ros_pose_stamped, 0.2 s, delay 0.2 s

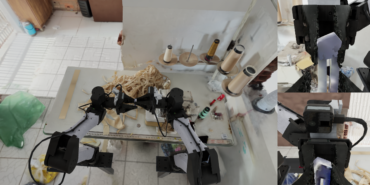R 229 1 311, 0 100 0, 100 0 -1, 18. L 231 8 276, 0 -100 0, -100 0 1, 32. Camera -136 -28 1000, 52 3 -86, 7 -100 1
right_pose: {position: {x: 0.2292, y: 0.0012, z: 0.3110}, orientation: {x: -0.504, y: -0.499, z: -0.495, w: 0.503}}
right_gripper: {position: 0.0181}
left_pose: {position: {x: 0.2315, y: 0.0081, z: 0.2755}, orientation: {x: 0.503, y: -0.497, z: 0.496, w: 0.504}}
left_gripper: {position: 0.0319}

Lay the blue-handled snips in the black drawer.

right_pose: {position: {x: 0.2306, y: 0.0016, z: 0.3109}, orientation: {x: -0.506, y: -0.497, z: -0.496, w: 0.502}}
right_gripper: {position: 0.0119}
left_pose: {position: {x: 0.2314, y: 0.0082, z: 0.2756}, orientation: {x: 0.503, y: -0.497, z: 0.496, w: 0.504}}
left_gripper: {position: 0.0099}
